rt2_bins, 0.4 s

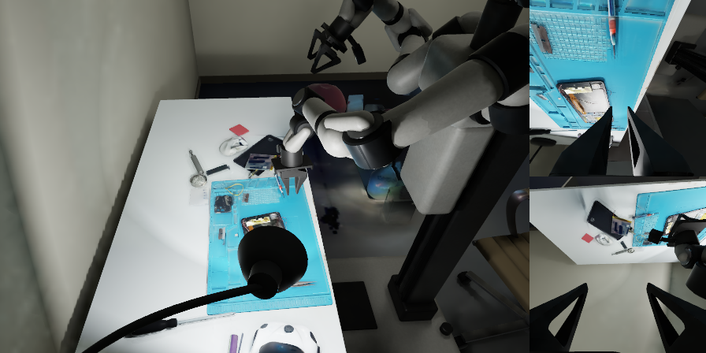R 284 -256 353, 58 -1 -81, 3 100 0, 89. L 352 -21 87, -4 20 -98, -99 -13 2, 23. Camera 456 667 762, -3 -74 -67, -100 4 0

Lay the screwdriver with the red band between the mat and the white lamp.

0 128 128 128 128 128 128 2 138 92 119 137 128 133 189
